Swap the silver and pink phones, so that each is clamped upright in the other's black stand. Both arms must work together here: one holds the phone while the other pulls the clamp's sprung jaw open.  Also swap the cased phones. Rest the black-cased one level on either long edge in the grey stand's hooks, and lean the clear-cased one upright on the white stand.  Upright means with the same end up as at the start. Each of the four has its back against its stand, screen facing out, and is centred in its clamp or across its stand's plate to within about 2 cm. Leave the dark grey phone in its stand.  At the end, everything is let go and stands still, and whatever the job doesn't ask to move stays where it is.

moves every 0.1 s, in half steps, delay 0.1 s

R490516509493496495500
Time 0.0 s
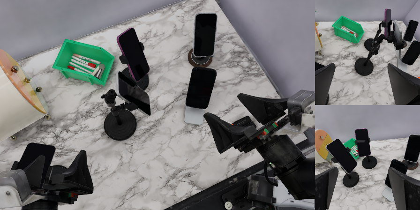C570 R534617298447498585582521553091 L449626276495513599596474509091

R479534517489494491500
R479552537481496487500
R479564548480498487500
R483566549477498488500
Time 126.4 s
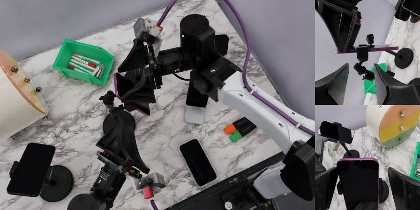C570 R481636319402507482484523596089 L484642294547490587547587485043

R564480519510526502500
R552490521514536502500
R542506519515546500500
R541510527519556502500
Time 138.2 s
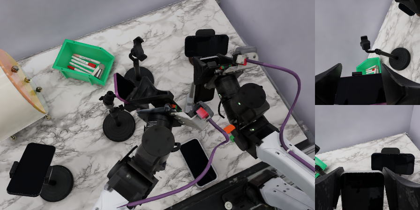C570 R534652347471498596594519529070 L500639321517514598554582479068

R451428511507448514490 L489514565490476493500
R448424510507444514490 L486520562492476492500
R447414516508440517490 L486520566495474491500
R446408518508438517490 L482524566498472490500
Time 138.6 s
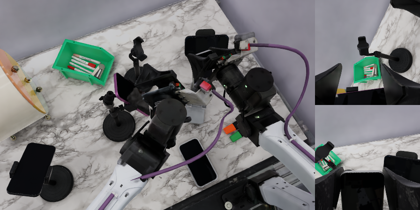C570 R530650351452501588585525546070 L501643332507519598556580480068

R440408513511436516490 L474522554502476490500
R437410509511434516490 L471510546507480488500
R438412507511434514490 L469510536507488490500
R438412506511436514490 L470506533507496490500
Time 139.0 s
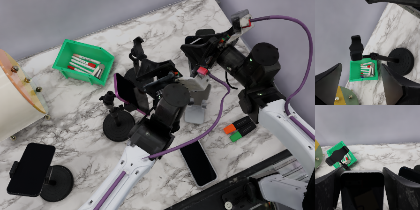C570 R522646356429501570566533567070 L498653341498523597557580482068

R439412504512436512490 L475500526507498490500
R441414500512436512490 L479502519506500492500
R438416497512436512490 L493490510506500492500
R436420491510436511490 L504478502506500492500
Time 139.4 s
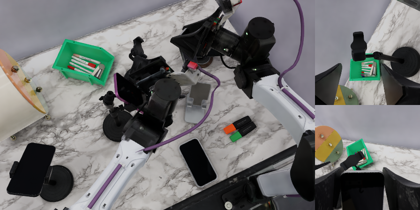C570 R514642360414498551547537580070 L493653344496522597559579484068

R436424487510436511490 L508474501508502492500
R435424484510436511490 L506476501506502492500
R437426479509436510490 L503476503506500492500
R437430474507436510490 L504476502506500492500
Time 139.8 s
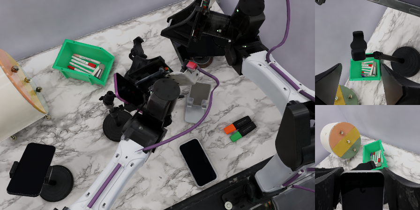C570 R505638363404495526521541589070 L493654344495522597559579484068

R443434471506436507490 L505476502506500492500
R448436470506438507490 L504476502506500492500
R451442467503440503490 L503476503508500492500
R453448462499442502490 L503476503507500494500
